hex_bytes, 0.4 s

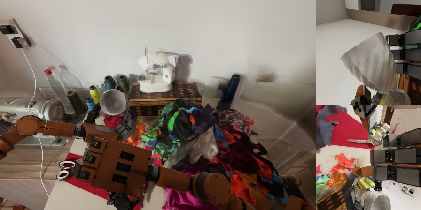R -179 504 197, -21 91 35, 42 41 -81, 18, tips -133 -55 129, -141 -97 114, -91 -103 116, -70 -128 104. L -202 472 488, 16 -71 69, 97 0 -22, 47, tips -129 47 139, -160 128 118, -130 152 119, -94 164 107. Base. Camera 679, 0 70 71, 100 1 0

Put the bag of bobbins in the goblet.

A9A5E153F9F58629BDDAF800800800800800800800800800800800800800800800800800800A18800800800800800800800800800800800800800800800
